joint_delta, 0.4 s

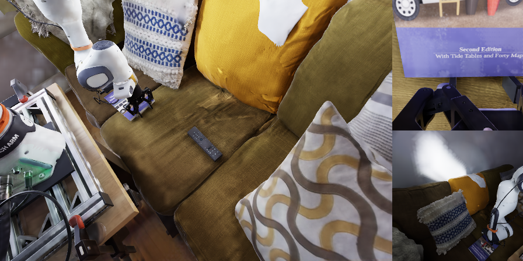R joints 34 67 4 -127 49 193 70, 319 141 173, -1 -14 -99, 99 14 -3, 60. Camera 253 -470 893, 21 44 -87, 77 -63 -13

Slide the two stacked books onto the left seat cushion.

R587513487546543427564501
